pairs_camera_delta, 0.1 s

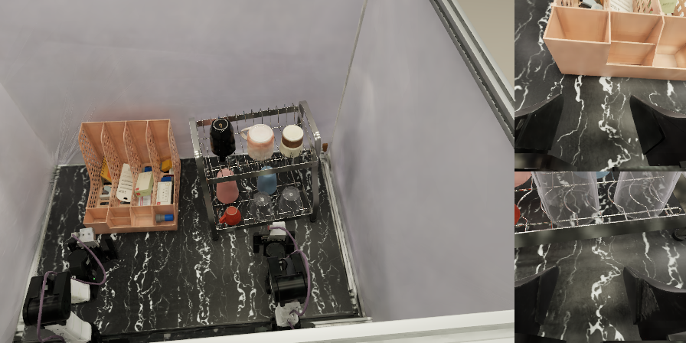R 54 235 1502, -4 -64 77, 100 -2 3, 89. L -557 255 1476, -8 -62 78, 99 -11 1, 89. Camera 1419, 0 -57 -82

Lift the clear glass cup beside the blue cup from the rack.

R: position x=-3 y=-6 z=-7 rotation rx=+1.0 ry=+0.0 rz=+0.0
